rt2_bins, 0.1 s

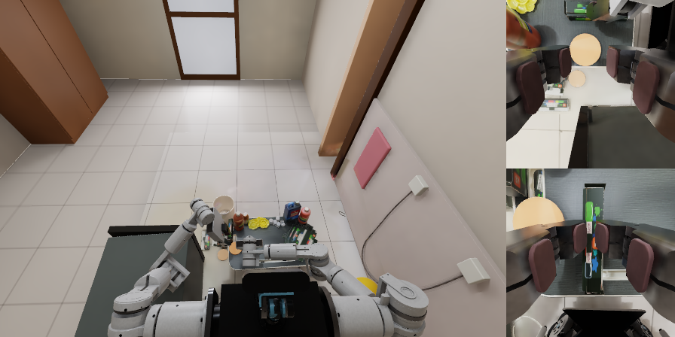R 487 49 66, 29 -1 -96, 0 -100 1, 23. L 491 180 197, 2 -28 -96, -100 -3 -1, 57. Camera -86 66 1549, 65 -3 -76, -3 -100 2

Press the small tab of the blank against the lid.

0 129 127 127 128 128 128 188 128 128 128 128 128 128 113
